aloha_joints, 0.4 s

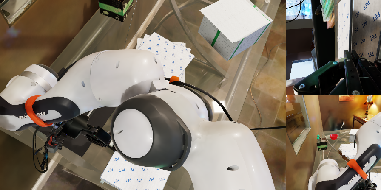R joints 14 69 45 -79 -43 52 102, 338 233 74, -46 -85 -28, 13 24 -96, 6. Camera 151 201 801, 45 -6 -89, -3 -100 6
[0.238, 1.203, 0.781, -1.373, -0.743, 0.909, 1.776, 0.07]

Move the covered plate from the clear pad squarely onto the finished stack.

[0.239, 1.202, 0.779, -1.373, -0.742, 0.909, 1.775, 0.31]
